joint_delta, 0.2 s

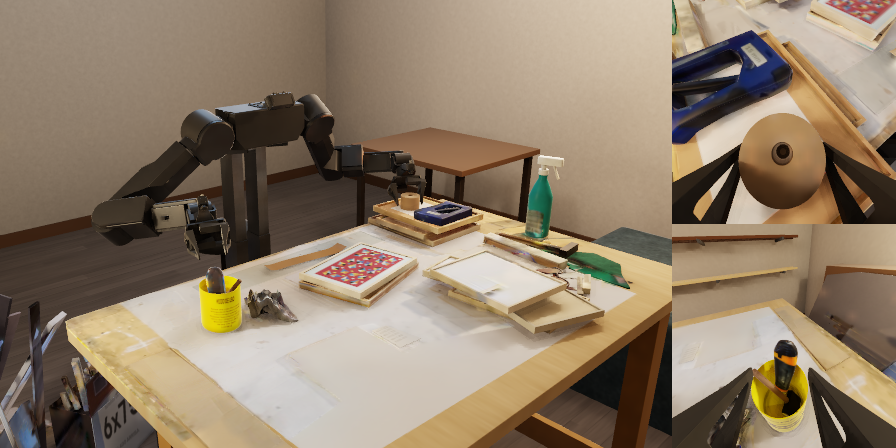R joints 13 51 7 -133 -37 -61 30, 354 -416 189, 89 -38 -27, -41 -91 -7, 62. L joints -34 -38 56 88 64 -74 -60, 182 501 76, 60 -38 -70, -55 -84 -1, 85. Camera 1662 -1186 806, -70 63 -34, 67 74 0

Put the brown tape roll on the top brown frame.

R500500500500500500500502 L461481518511533510500502
